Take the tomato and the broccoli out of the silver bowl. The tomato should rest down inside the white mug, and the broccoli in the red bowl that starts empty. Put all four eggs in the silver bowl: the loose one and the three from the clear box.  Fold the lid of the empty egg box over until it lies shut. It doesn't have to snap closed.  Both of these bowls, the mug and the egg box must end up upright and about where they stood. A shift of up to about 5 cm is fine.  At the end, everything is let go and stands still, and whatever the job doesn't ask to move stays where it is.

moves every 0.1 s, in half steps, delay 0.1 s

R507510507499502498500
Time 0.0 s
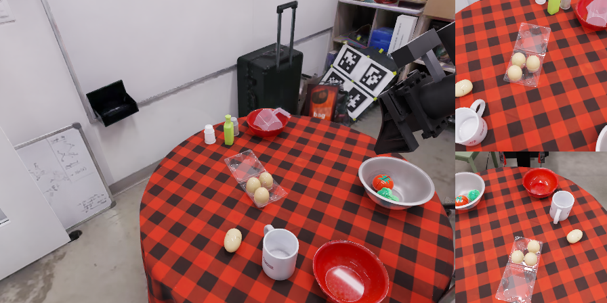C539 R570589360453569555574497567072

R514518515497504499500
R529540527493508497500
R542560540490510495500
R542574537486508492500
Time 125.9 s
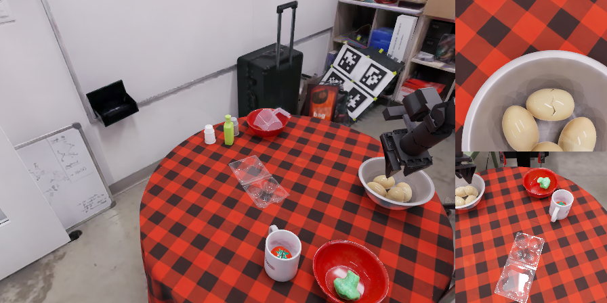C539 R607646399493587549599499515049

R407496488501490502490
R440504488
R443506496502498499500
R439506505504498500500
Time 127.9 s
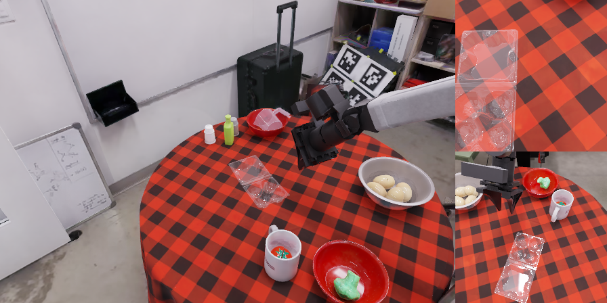C539 R547639402471576558591503541039

R425554519511498498500
R439554512508498497500
R446552508508500497500
R456552509508500497500
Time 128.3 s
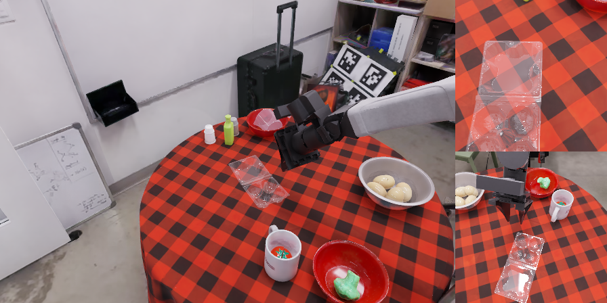C539 R536642403468574560589502545039

R458550512508502497500
R461552510508502497500
R467550507505502497500
R474550507505502497500
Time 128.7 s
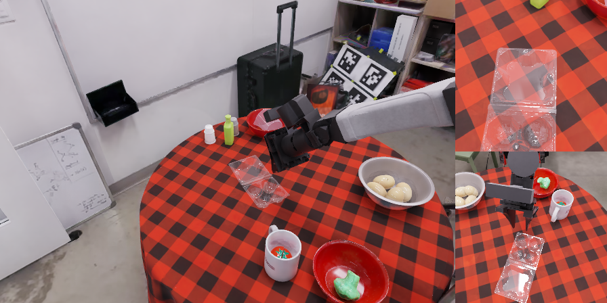C539 R530643404466572561588501547039

R480548506505502497500
R483548506504504495500
R482548505504504495500
R479550504504502495500
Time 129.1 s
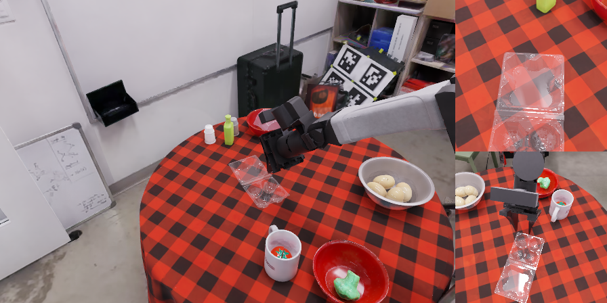C539 R527644405465570562588501548039

R481552500
R488552500
R494550502501504494500
R498548501501504494500
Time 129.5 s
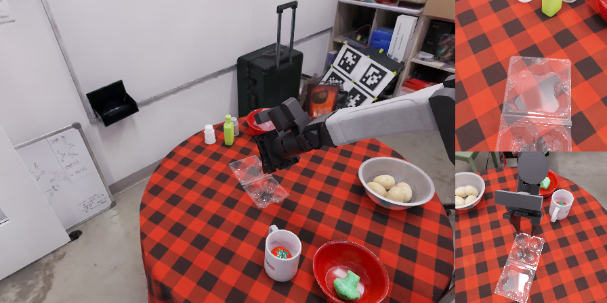C539 R524644405464570562587501549039

R498548501501504494500
R498548501501504494500
R498548501501504494500
R499542498
R501528497
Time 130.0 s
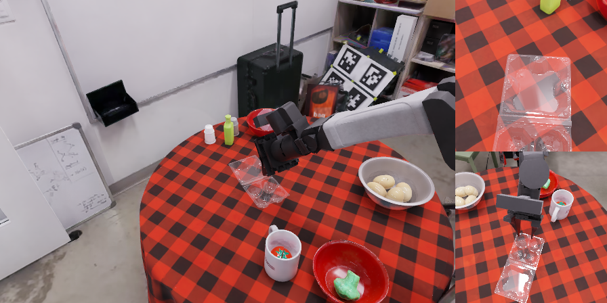C539 R524648406466570563588500548039

R497506499
R498494504
R498494504
R499496503
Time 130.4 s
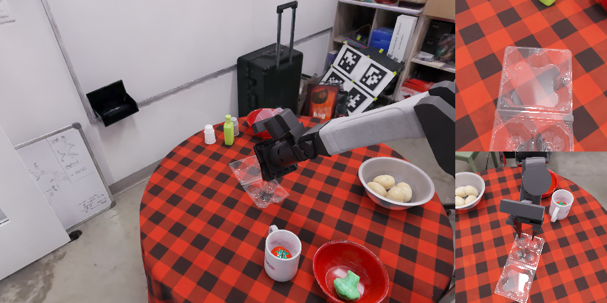C539 R524651405467570563588498547039

hold
hold
R496504509
R493508519500502500500
R482524540498504501500
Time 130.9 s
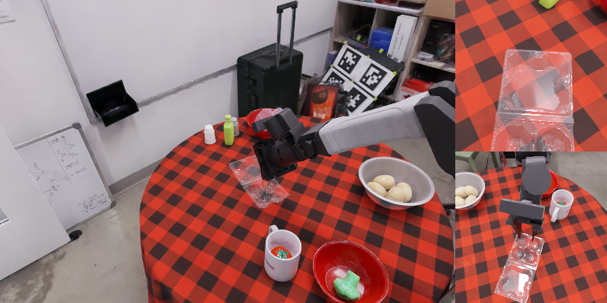C539 R523650406467569564588499547039

R480544555496508498500
R493552542494508494500
R504566536489508490500
R513576539487510487500
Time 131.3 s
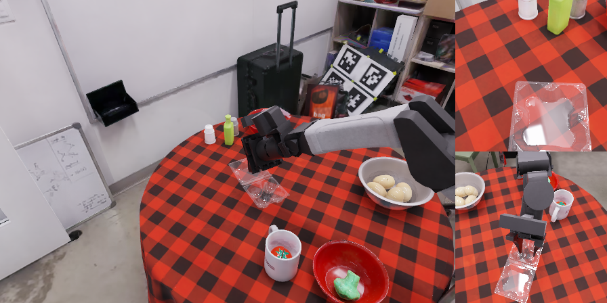C539 R514652415464565567589502546039

R515566538488508489500
R526572526488508489500
R535578511486508485500
R530566507488506489500
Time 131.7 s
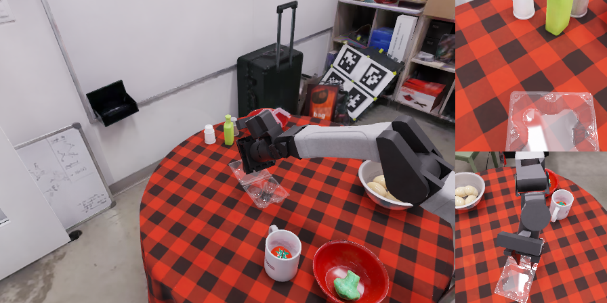C539 R511658421466565568590502543039

R531564500488504489500
R532564494488504489500
R528548496489502490500
R528540499492502491500
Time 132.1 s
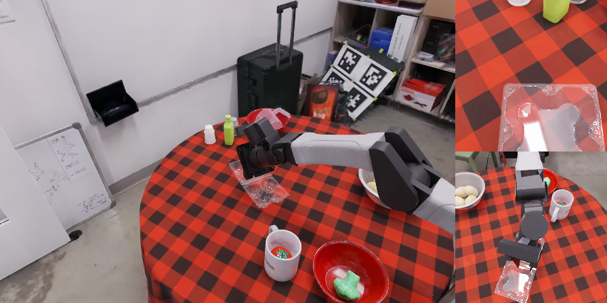C539 R511665422467566567590501543039

R528536496492502491500
R528530499493502493500
R528530499493502493500
R528532496493502493500
R529532494493502493500
R533536489493502493500
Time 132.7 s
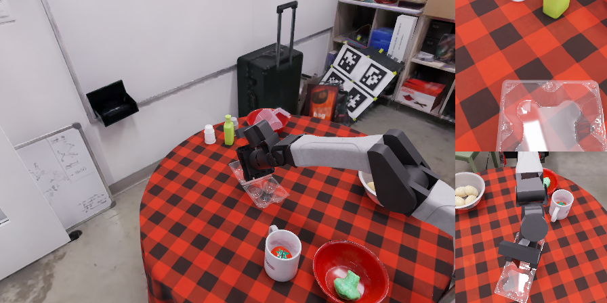C539 R512666422468567567590501543039

R533536484493502493500
R527518490494502494500
R524502490
R516486495
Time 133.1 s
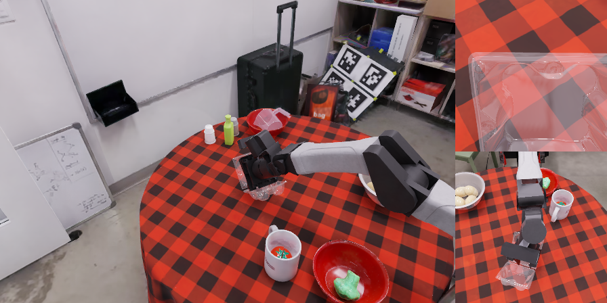C539 R515674419470570565591499542039

R516488492
R519490493
R521492492
R522492493
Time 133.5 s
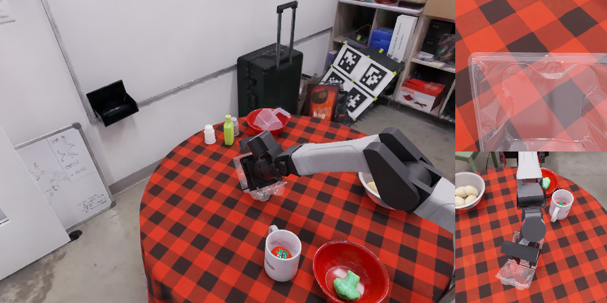C539 R515674419469569566591500542039

R522492493497502495500
R522492493497502495500
R522492493494502494500
R523492495494502494500
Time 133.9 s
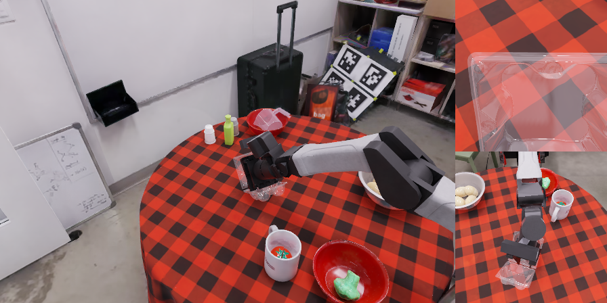C539 R515673419469568567591501542039

R519492493494502494500
R515494493495500496500
R510492496
R504492502
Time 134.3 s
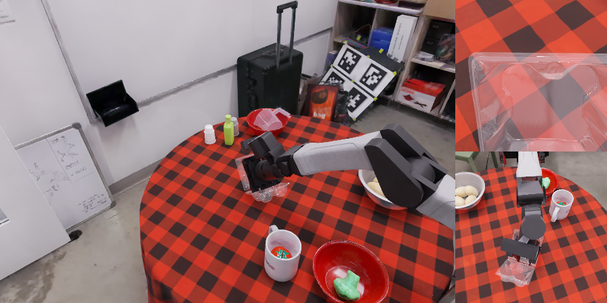C539 R517674417471570565591499542039

R500492504
R499490506
R499492506
R497490507
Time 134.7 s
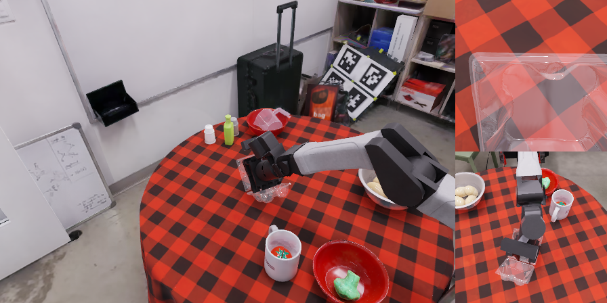C539 R517674417472571564591499542039

R496492505
R493492504
R492494503
R494496502
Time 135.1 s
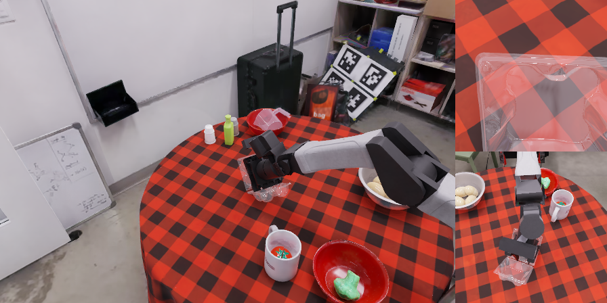C539 R518673417472571565591499541039

R494496502
R494496502
R494496502
R494496502
R494496502
R494496502
R494496502
R494496502
R496498500
R496498500
hold
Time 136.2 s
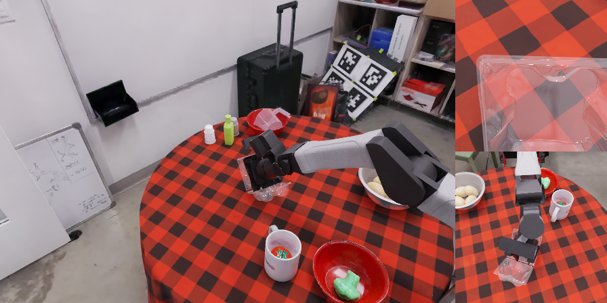C539 R518673417471570565591499541039

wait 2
R502498499
R503492501499502498500
R506480501499504498500
R507470500498506497500
R509464506496508498500
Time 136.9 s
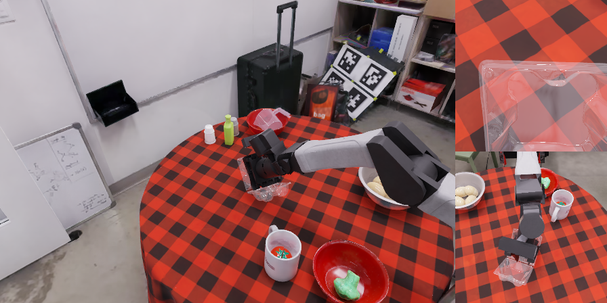C539 R517671418471570565591500541039

R510464512495508496500
R508478521495508496500
R512494526495508496500
R521534518493508493500
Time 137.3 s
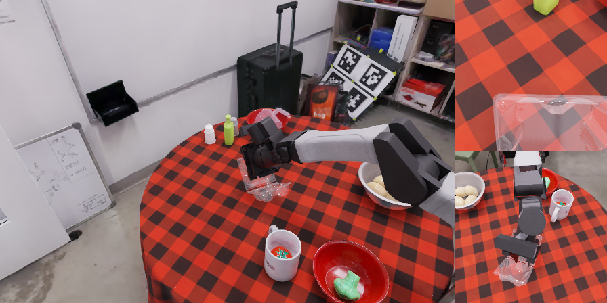C539 R514661421469567568591502540039

R533586503486506485500
R543638482480506480500
R546652468475504476500
R546636464476504477500
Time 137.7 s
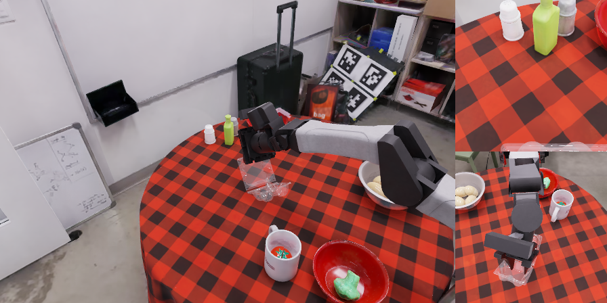C539 R512655427467562571592504539039

R540620470480504480500
R537612472483504485500
R537620472485504484500
R537626469485504484500
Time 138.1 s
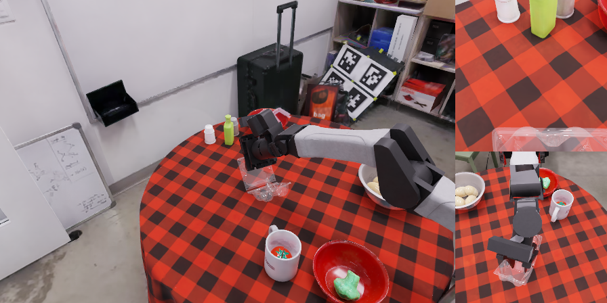C539 R513660425469565569592503539039

R532618473487504487500
R527606478489504490500
R525596480491504489500
R523588483492504491500
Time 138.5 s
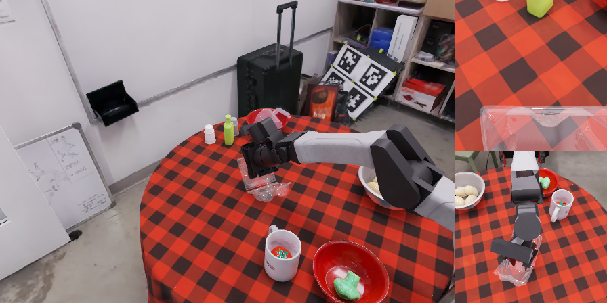C539 R515666423470568567592502539039

R523588483492504491500
R526588481491504489500
R525588480490504488500
R525580480488504489500
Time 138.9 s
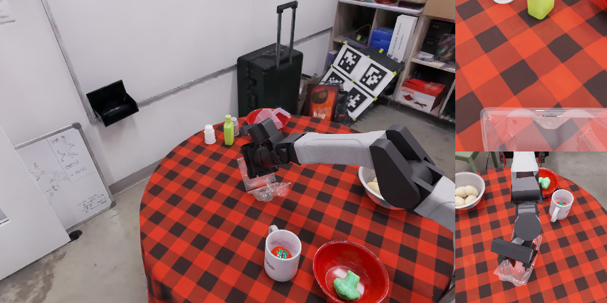C539 R515666424470567568592502539039

R524568482491504489500
R522532486492504491500
R515496490496502493500
R515464490496502493500
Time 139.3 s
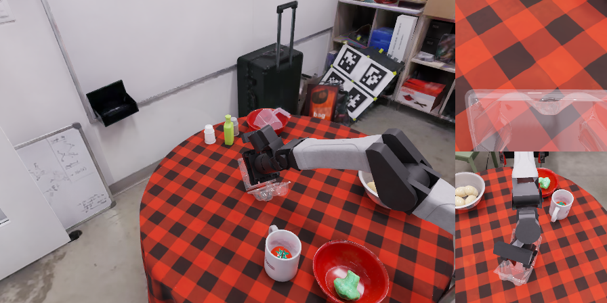C539 R516672422472569566592501539039

R517436489496502493500
R518402479497502495500
R518372472
R520364457496502498500
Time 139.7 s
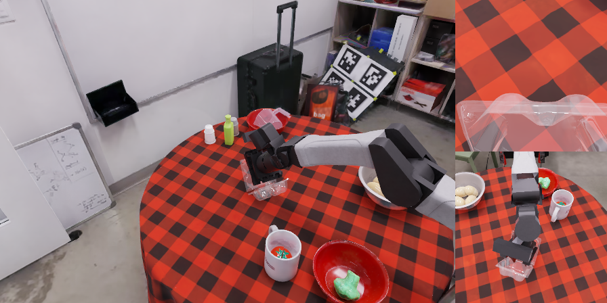C539 R519669419474572564592499539039

R524370447
R523410443495504496500
R517450444492502495500
R509478454492502495500
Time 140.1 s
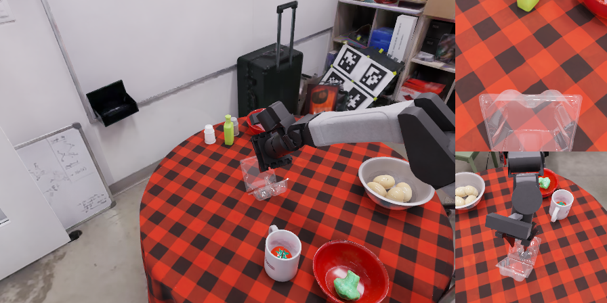C539 R523651414474572564593501537039

R514494455490500492500
R516490462493500493500
R510476470495500496500
R505464473
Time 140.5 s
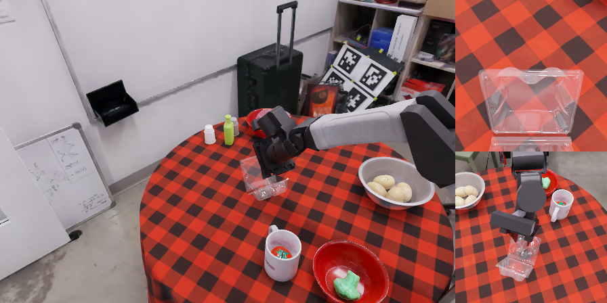C539 R525655409476576560593499537039

R498460475500500500500
R499462472497500499500
R496466479
R498468482
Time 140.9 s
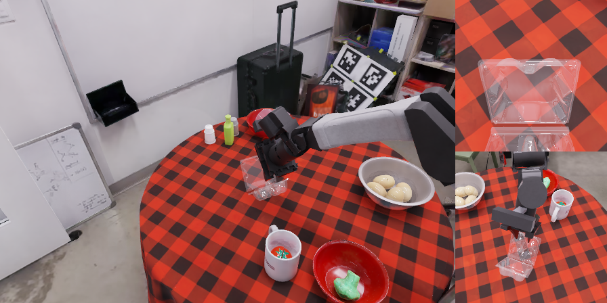C539 R526654407477577560593500537039

R499472484
R499472484
R499470484
R499470484
R499472487
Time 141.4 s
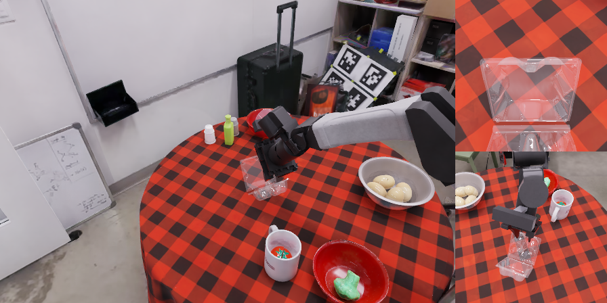C539 R526653406477577559593500537039

R500480493
R502494496
R506508498
R507514500
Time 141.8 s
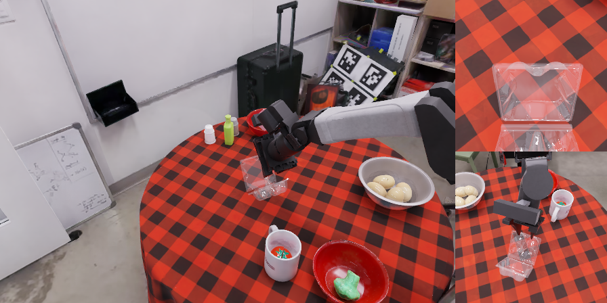C539 R525648405476577559593500537039

R506512501
R504510502
R504508502
R503508501
R501508502
R501506502
R499506503
R499506503
R499506503
R499506503
R499504503
R499506503
R499504503
R499504503
R501508502503500501500
R501512502
R502522499507500503500
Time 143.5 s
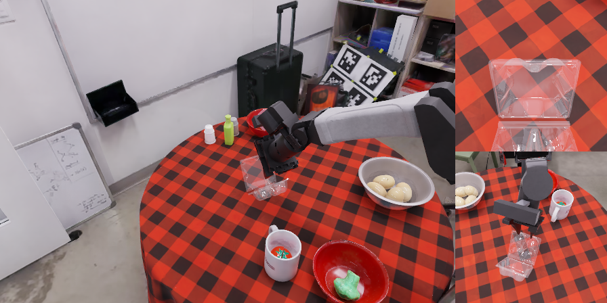C539 R526649404477577559593499537039

R503528498509500504500
R505528492510500505500
R497514492513500506500
R490498492513500509500
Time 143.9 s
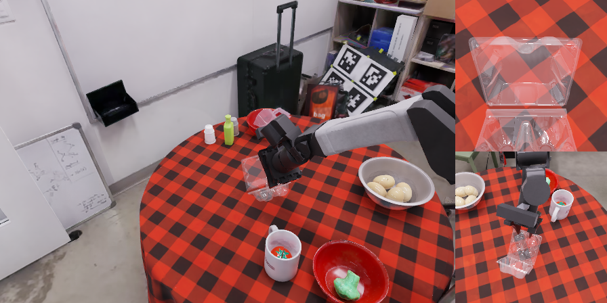C539 R529658402480578559593497536039

R483484492514500510500
R480478487513498513500
R481476486513498513500
R481474486513498513500
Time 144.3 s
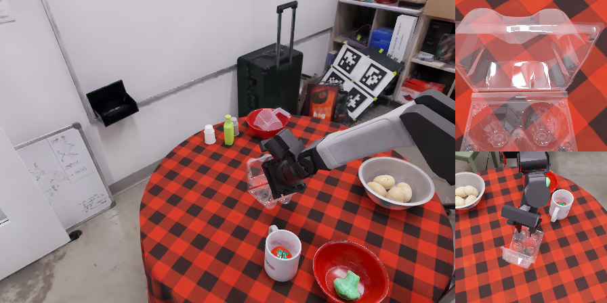C539 R532665398481578559593496536039

R476468492514500515500
R473464498514500515500
R471462499514500515500
R470458505514498515500
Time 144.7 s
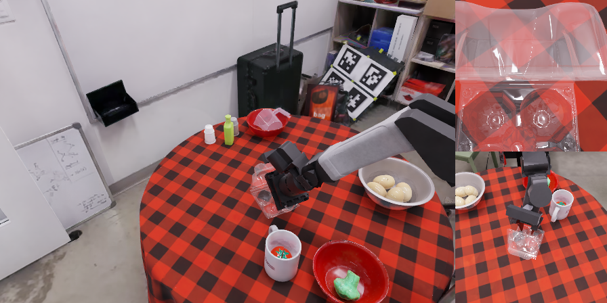C539 R534670394481579559593495536039

R473458505511498514500
R473446510511498514500
R473436510510498512500
R473414510510498512500
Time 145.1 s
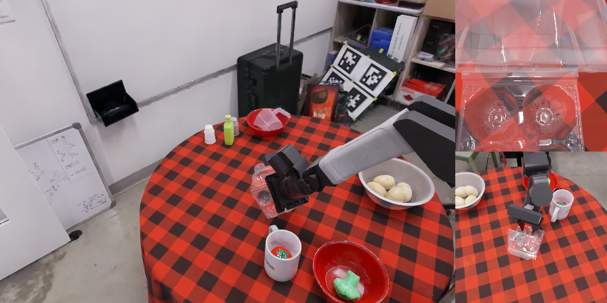C539 R534671393481578560593496536039

R473392510510498512500
R476368510509498511500
R479356508505498508500
R483372506504498507500
